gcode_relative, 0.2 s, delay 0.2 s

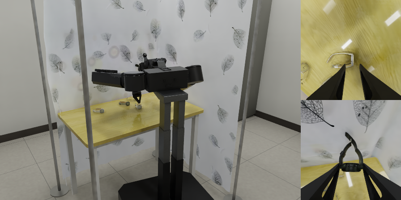R 718 -75 278, 88 8 -48, 8 -100 -1, 57. L 535 28 65, -7 -23 -97, -95 31 -1, 35. Base. Camera -1331 666 794, 87 -34 -34, -37 -93 0

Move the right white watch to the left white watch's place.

T1 G91 G1 X0.0 Y0.0 Z0.0 A0.0 B0.0 C0.0 S36.7
T2 G91 G1 X-0.2 Y-1.0 Z-1.4 A0.0 B0.1 C-0.1 S35.8
